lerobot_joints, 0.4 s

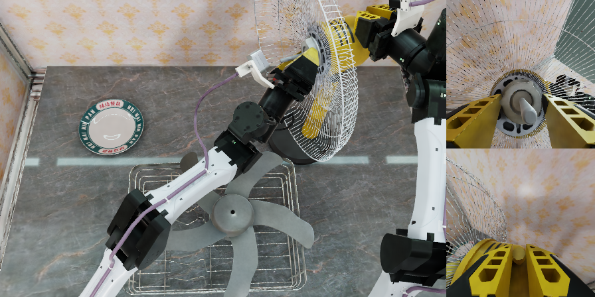R joints -6 112 132 -32 -35 -7, 540 -264 458, 86 49 -16, 50 -87 0, 17. L joints -42 138 123 41 -9 -60, 502 -164 386, 74 -52 42, -56 -14 82, 58. Camera -27 -4 1029, 44 0 -90, 2 -100 1
{"right_j1.pos": -6.3, "right_j2.pos": 111.8, "right_j3.pos": 131.9, "right_j4.pos": -31.9, "right_j5.pos": -35.1, "right_j6.pos": -7.3, "right_grip.pos": 18, "left_j1.pos": -41.6, "left_j2.pos": 138.3, "left_j3.pos": 122.7, "left_j4.pos": 41.2, "left_j5.pos": -9.4, "left_j6.pos": -59.8, "left_grip.pos": 62}

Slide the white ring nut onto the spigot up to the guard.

{"right_j1.pos": -6.4, "right_j2.pos": 112.7, "right_j3.pos": 133.6, "right_j4.pos": -33.9, "right_j5.pos": -35.2, "right_j6.pos": -7.3, "right_grip.pos": 0, "left_j1.pos": -41.0, "left_j2.pos": 137.1, "left_j3.pos": 124.1, "left_j4.pos": 34.4, "left_j5.pos": -5.8, "left_j6.pos": -59.1, "left_grip.pos": 19}
